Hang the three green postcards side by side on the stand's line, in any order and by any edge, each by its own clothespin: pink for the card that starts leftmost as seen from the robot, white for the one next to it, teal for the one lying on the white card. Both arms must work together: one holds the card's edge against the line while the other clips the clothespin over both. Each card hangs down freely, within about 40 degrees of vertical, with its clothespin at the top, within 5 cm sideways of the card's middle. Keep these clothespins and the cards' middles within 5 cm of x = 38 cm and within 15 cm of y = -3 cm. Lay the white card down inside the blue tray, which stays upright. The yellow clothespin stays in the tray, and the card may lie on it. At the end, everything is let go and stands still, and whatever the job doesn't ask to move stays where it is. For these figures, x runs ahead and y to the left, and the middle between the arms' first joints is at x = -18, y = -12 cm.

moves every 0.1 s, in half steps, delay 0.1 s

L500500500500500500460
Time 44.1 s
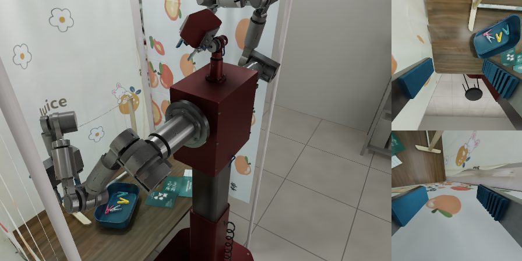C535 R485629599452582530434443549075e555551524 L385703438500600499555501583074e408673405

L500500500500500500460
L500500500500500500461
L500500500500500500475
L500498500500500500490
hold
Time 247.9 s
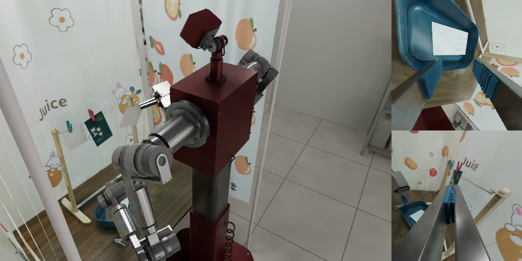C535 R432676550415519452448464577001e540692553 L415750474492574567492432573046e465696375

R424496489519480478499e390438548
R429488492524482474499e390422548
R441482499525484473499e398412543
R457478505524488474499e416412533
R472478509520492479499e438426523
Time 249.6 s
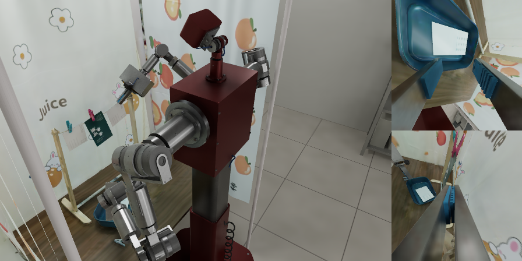C535 R410671552437563455425466557001e506660568 L415750474492574567492432573046e465696375

hold
hold
R498498501e498496501
R495498503e497492502
R493498505e495490503
R497498502e497494502
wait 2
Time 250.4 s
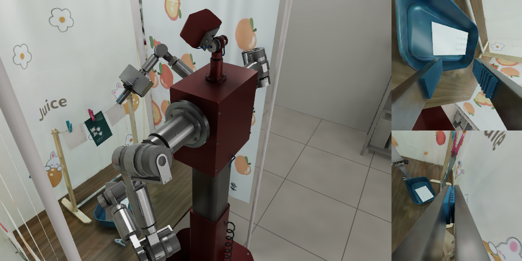C535 R409671553437563455426466557001e506660569 L415750474492574567492432573046e466696375

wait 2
L502500499499502503500e504500499
L505504497497506509500e513500501
L510508493495512518500e527500504
L513510491494518526500e541500506
L517512486490522531500e551498507
L518512483488526535500e557496509
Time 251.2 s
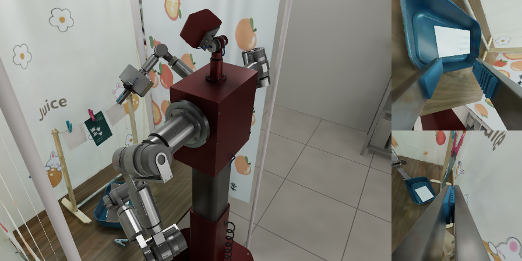C535 R409671553437563455426466557001e506660569 L418753471486576564514438577046e473696376

L517512479485528539500e563492510
L515510475483528538500e566490511
L515506473480526538500e564486512
L511502470480526538500e563484510
L510502469479526534500e557482509
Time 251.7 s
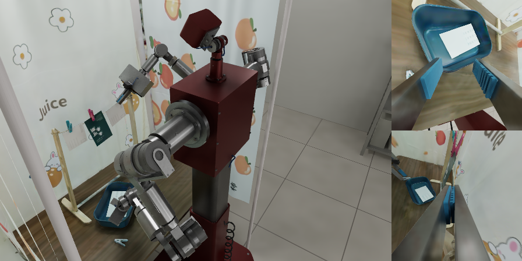C535 R409671553437563455426466557001e506660569 L421755464474579556554464576046e488693378

L507500471480522528500e548484511
L505498475483518524500e541484511
L504498481486514519500e532488507
L504500488492508510500e519492504
L502500496e507496503
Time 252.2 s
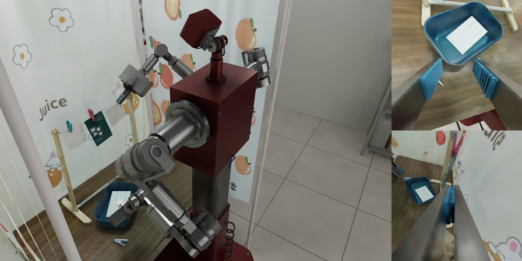C535 R409671553437563455426466557001e506660569 L423755459467580549570485570046e498690380

hold
hold
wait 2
L501500497497502502500e501500502
L501504494493506505500e500500500
L500512493490514510500e499500498
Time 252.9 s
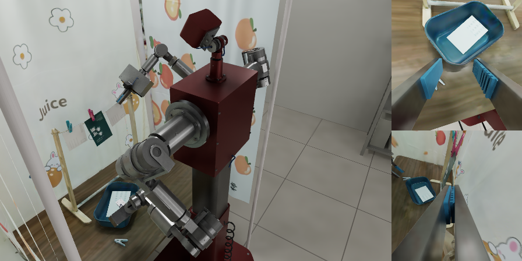C535 R409671553437563455426466557001e506660569 L422754458466581549571488569046e498690381

L502518489483522514500e499500498
L503522483478526517500e499500498
L502524482475532520500e498500497
L503528479470538523500e496502498
L501528477466544525500e498502497
